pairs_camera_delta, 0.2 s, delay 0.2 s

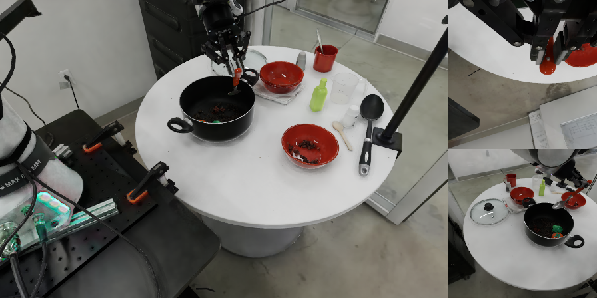R 30 -191 631, 31 94 -16, 95 -30 7, 16. Camera 625, -4 -65 -76

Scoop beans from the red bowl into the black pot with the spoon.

position x=+18 y=+65 z=-37 rotation rx=+16.2 ry=+1.7 rz=+5.1 grip=-16
